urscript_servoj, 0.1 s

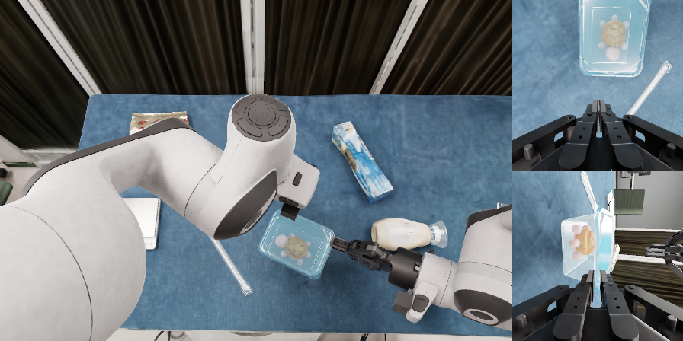R joints -26 23 -6 -156 85 103 45, 341 -201 77, 42 87 -26, 10 24 97, 7. L joints -24 4 -11 -137 3 141 32, 411 -34 163, 2 1 -100, -91 41 -1, 1. Camera 181 -35 855, 39 1 -92, -1 -100 -2
servoj([-0.4490, 0.4072, -0.0970, -2.7246, 1.4794, 1.7929, 0.7791]) # right
rq_move(233) # right
servoj([-0.4243, 0.0689, -0.1888, -2.3943, 0.0529, 2.4677, 0.5603]) # left
rq_move(251) # left

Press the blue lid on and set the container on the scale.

servoj([-0.4212, 0.2453, -0.0810, -2.8026, 1.4852, 1.8199, 0.8803]) # right
rq_move(255) # right
servoj([-0.3842, 0.0048, -0.1648, -2.3898, -0.0093, 2.3874, 0.6812]) # left
rq_move(254) # left
